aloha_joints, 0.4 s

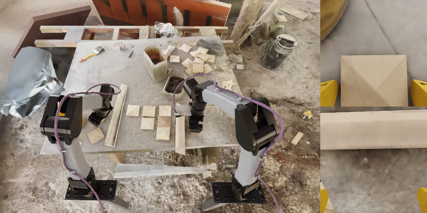R joints 27 110 80 -59 -3 -60, 311 -142 72, -2 6 -100, 100 -6 -2, 93. L joints -5 112 62 -28 -28 -66, 372 357 13, 22 45 -86, 90 -44 0, 75. Camera -121 -6 843, 56 3 -83, 2 -100 -2
[-0.084, 1.955, 1.079, -0.489, -0.491, -1.149, 0.80, 0.469, 1.914, 1.389, -1.035, -0.060, -1.043, 1.00]

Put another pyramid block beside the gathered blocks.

[-0.084, 1.892, 1.127, -0.552, -0.484, -1.150, 0.59, 0.469, 1.914, 1.389, -1.035, -0.060, -1.043, 1.00]
